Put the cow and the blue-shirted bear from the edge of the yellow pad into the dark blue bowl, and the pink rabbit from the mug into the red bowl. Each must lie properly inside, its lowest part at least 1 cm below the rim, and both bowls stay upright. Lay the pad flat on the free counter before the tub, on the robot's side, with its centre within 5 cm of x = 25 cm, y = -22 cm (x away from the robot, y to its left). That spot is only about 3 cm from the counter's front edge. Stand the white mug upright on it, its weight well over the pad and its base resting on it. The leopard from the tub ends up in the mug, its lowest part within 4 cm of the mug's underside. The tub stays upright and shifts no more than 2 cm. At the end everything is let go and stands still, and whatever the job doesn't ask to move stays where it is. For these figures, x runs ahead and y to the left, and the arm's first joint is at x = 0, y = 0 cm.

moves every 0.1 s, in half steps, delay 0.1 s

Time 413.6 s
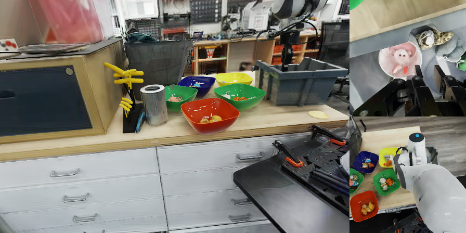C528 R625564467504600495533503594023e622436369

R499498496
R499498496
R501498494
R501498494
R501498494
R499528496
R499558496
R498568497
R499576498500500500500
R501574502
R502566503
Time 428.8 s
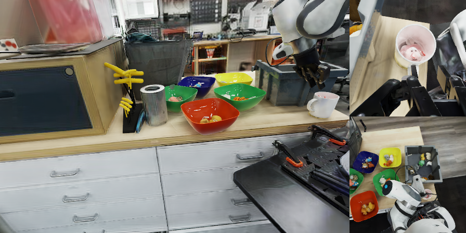C528 R630569416559581500517488402034e624429340

R481546511522498455500
R488530514517498466500
R490522517516496471500
R492514520516496474500
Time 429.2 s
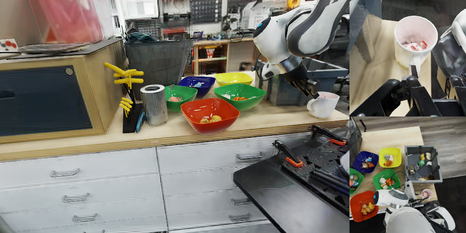C528 R627576415570571506516492402034e615431352

R492510520517496476500
R491508519515496477500
R490508517514496478500
R490508517512496479500
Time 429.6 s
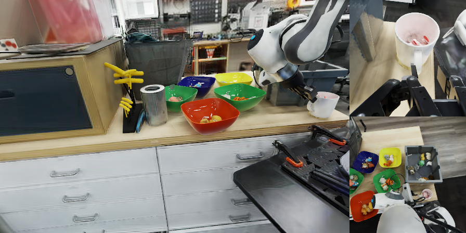C528 R627579415575566510517496402034e611433357

R490508517513494481500
R491506519513494481500
R491500519513496483500
R494494519509496486500
